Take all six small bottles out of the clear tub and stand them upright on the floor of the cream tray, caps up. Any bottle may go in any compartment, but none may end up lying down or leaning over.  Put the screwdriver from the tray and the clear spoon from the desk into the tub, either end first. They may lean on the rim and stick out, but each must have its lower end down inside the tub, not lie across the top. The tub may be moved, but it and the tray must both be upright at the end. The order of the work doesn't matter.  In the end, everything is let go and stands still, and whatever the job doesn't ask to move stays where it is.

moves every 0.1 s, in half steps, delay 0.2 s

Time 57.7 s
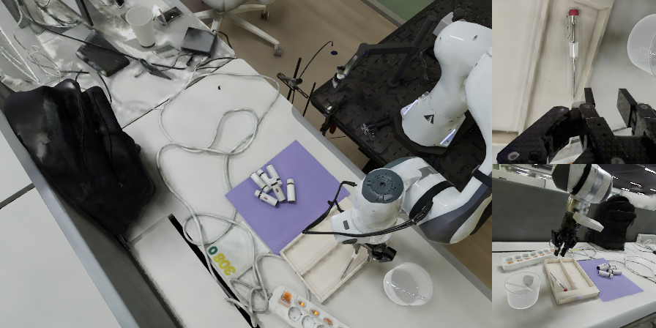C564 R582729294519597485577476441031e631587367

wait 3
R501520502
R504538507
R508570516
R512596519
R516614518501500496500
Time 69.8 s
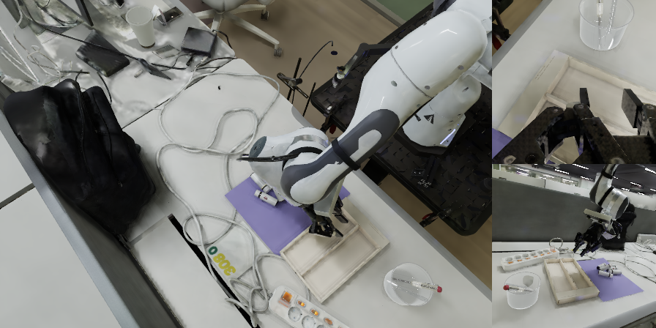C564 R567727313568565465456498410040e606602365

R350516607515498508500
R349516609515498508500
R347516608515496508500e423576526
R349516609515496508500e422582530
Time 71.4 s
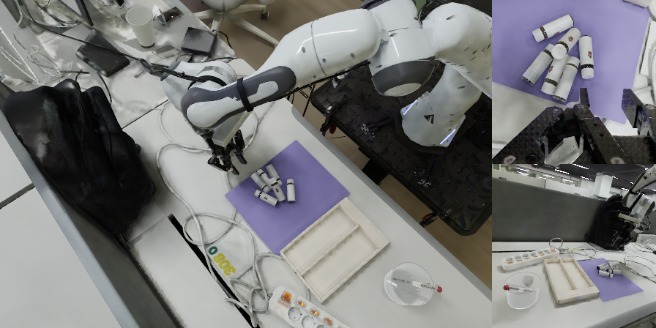C564 R501730357548580465448494415040e579629381

R502504515512496493500
R500504510512498495500
R495502505507498498500
R496500501
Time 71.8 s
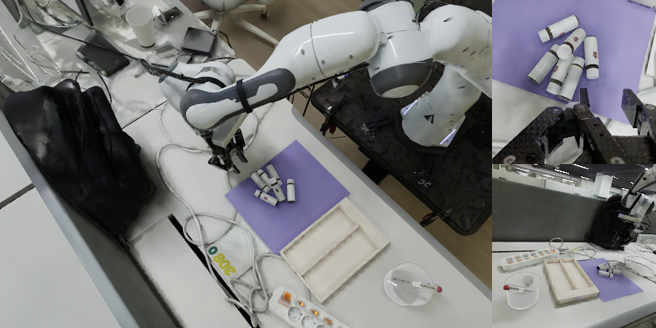C564 R502730358550580468449498414040e578631381

R496498499
hold
hold
hold
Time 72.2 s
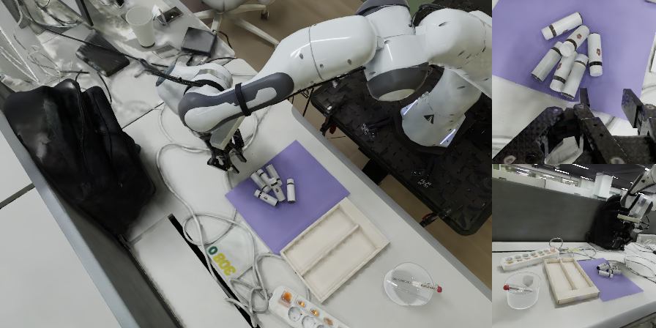C564 R501731359551580470450500414040e577633381

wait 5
R522506493505510505500
R540514489508520510500
R573524479516536518500
R603524468519548523500
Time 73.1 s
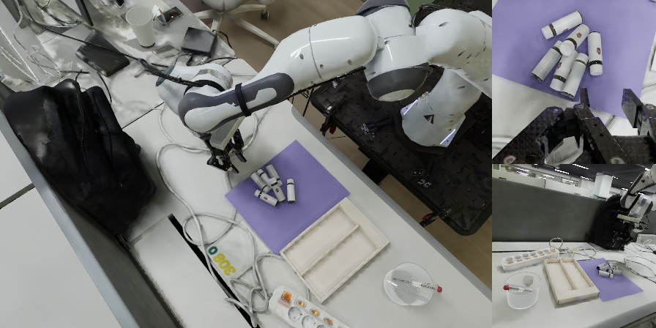C564 R501732359550581471448501414040e578631380

R629522460520556526500
R654522462520562526500
R670538478518560519500
R674556496517556515500
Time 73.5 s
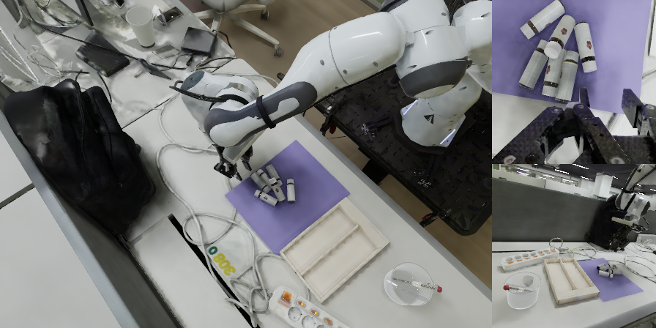C564 R505736354533590473433502426040e588618372

R637564512512542511500
R590558512506528510500
R547546512502518507500
R520540509499512506500
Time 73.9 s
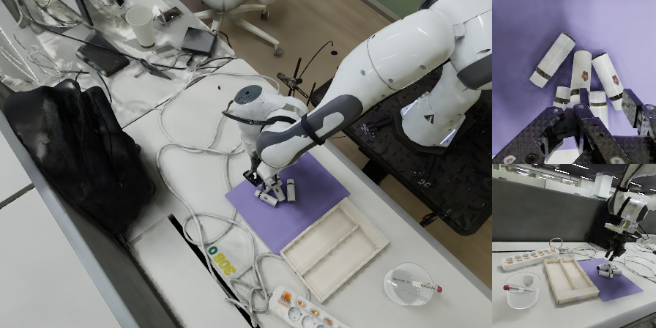C564 R524745351520595475418502443040e601605366

R507532504497508505500
R501532502497504505500
R500526502
R498520501
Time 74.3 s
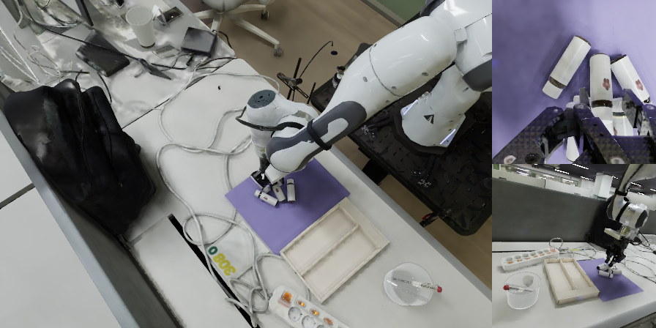C564 R529750352518595476414503448040e602605364

R496514501
R496510499497500505500
R494508499497500505500
R494508499497500505500
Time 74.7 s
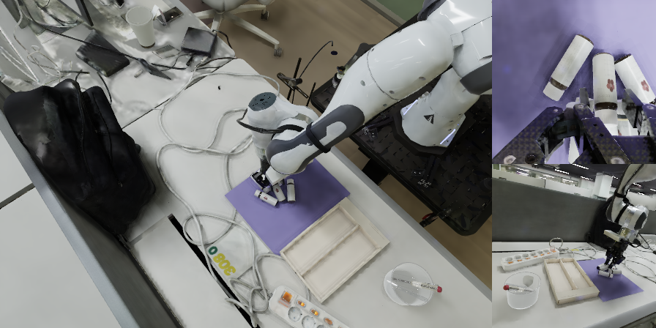C564 R529752352518595476414503449040e601606364

R498506501497500503461
R500504502498500501461
R501500502500500502464
R502496500500500502474
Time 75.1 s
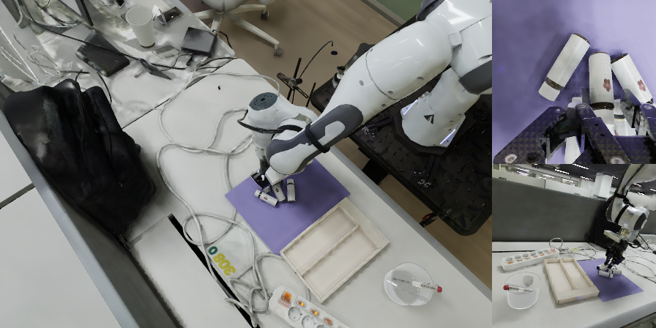C564 R528753352516595475414501449032e601606364

R502480500500500500478
R504464501500500500478
R504440501500500500478
R504420501
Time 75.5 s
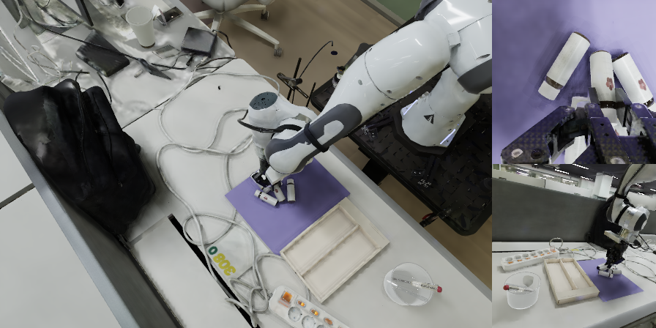C564 R528753352516595474414500449023e601606364

R509420504
R518428502
R524448502503502495490
R526466502504502493490
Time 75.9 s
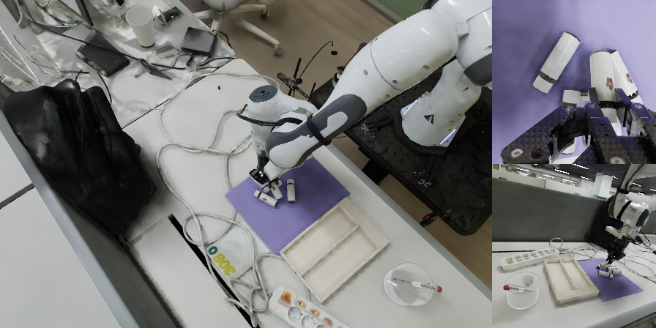C564 R525746352513595473415497448023e603603366

R526476502506502493490
R526482504506502491490
R524482504506502493490
R522480503506502493490
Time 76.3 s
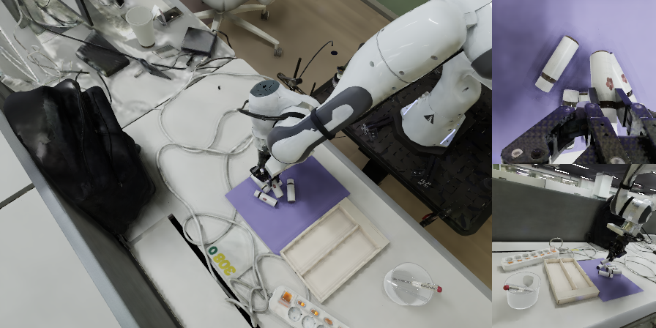C564 R526743352513595472415496448023e605601368

R516480500503502495490
R513484499
R506490500
R504498501
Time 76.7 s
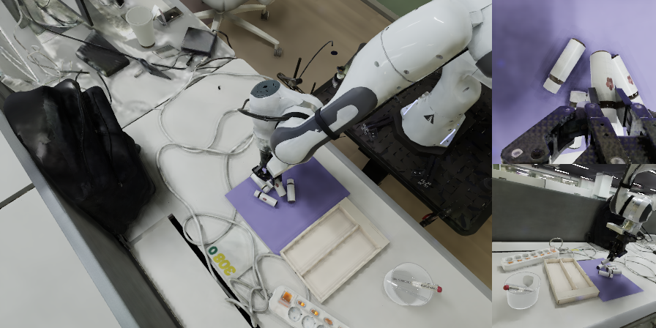C564 R528742352515595474414499448023e606600367

hold
R498504501
R496504499
R496504499
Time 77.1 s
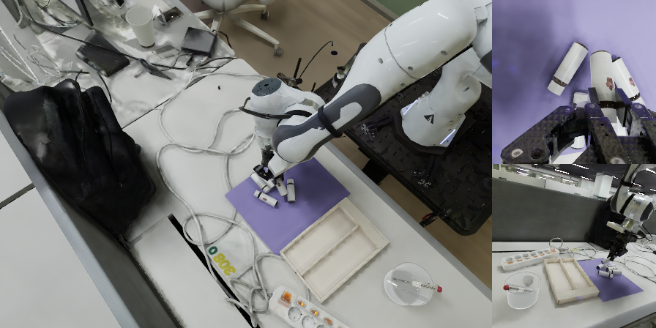C564 R529741352515595474414500449023e607599368

R496504499
R496504499
R496504499
R496504499
R496504499
R506490477509498506490
R515476454517498513490
R532454413531496524490
R552436383541494533490
R567436362548494539490
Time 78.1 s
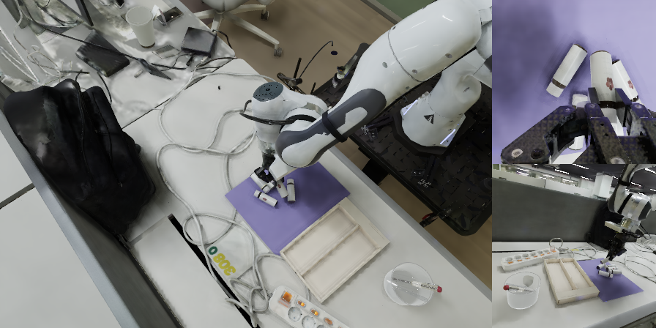C564 R529740349514597479415501448023e610598366

R577446354549494543490
R577468358550494546490
R571484365552494548490
R560496367555494551490
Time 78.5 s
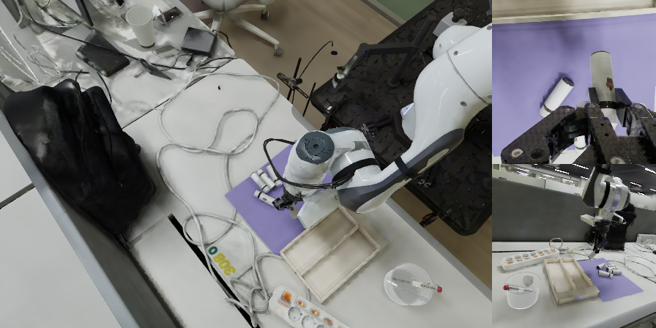C564 R538732328497600506417500444023e627594357

R548502364561494552490
R537508359562494550490
R528512353560494550490
R516528368551494544490
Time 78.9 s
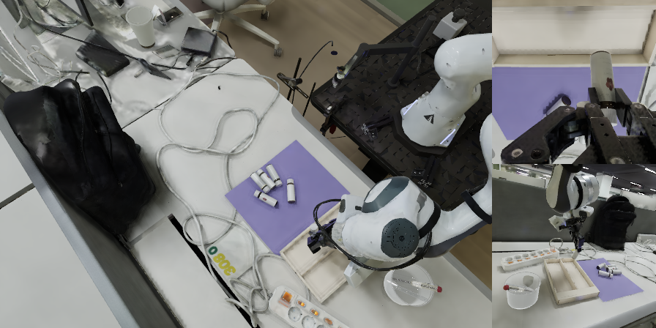C564 R553730307476592530420499440023e645600344

R509542383542494537490
R495560420529496526490
R488572450518498517490
R483570475512498509490
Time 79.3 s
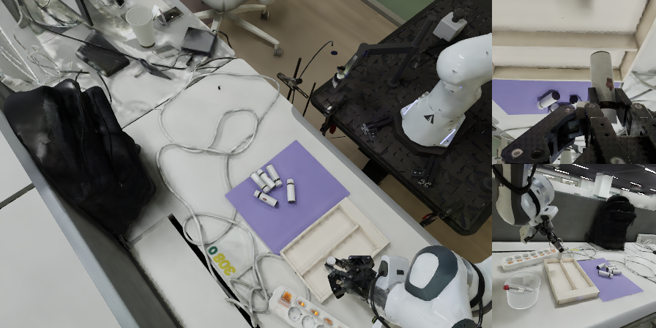C564 R560733288458576549422498438023e658618329

R485566486505500503490e473558475
R490554489e471538485
R495542488
R495526486
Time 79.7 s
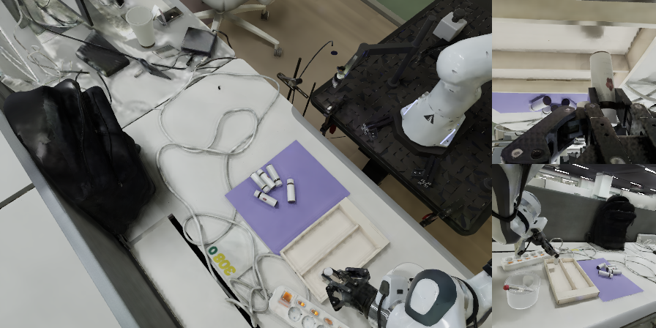C564 R559742285452570554423496436023e659631323

R497516487
R499512487
R500512490
R500512490
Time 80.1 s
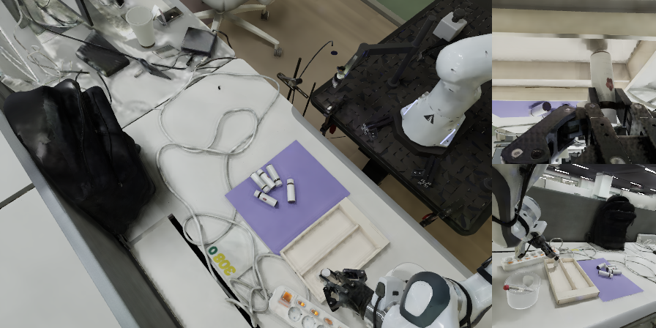C564 R558745285453570554422496437023e658633322

R500512492
R500510494
R499506496
R499504498
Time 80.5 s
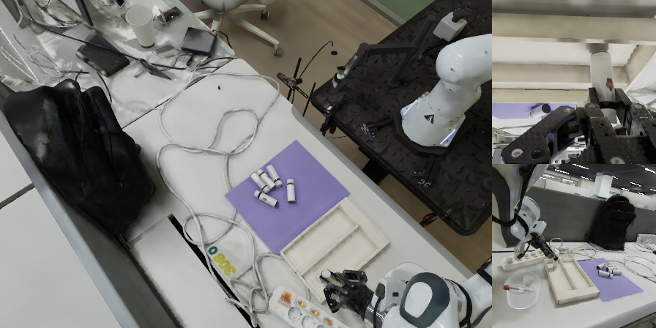C564 R559746284453570554423497437023e657633322

hold
hold
hold
hold
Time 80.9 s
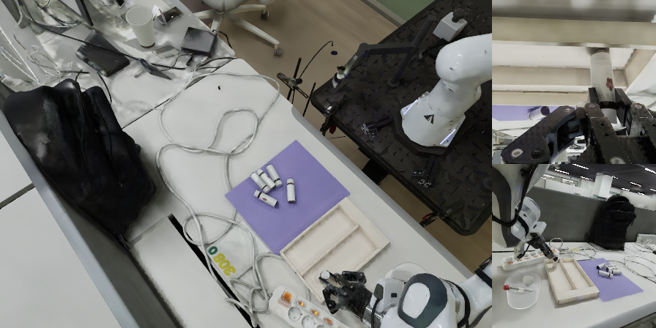C564 R558747283454571553423497437023e656633322

R500498500502500500520
R500498500502500500520
R502498500502500500520
R501498502500500500512
R504488499
